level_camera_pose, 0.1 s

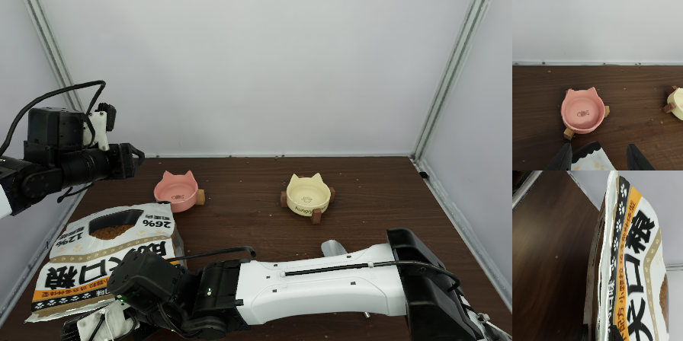R -235 503 279, -75 53 40, -23 -77 59, 18. L -269 389 529, 27 46 84, 96 -19 -20, 44. Camera 669, 0 63 78, 100 0 0
R441626320425553540477423559018 L433597382527546584596481480044

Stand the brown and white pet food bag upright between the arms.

R450610317427561530476435572000 L433597382527546585596481480044
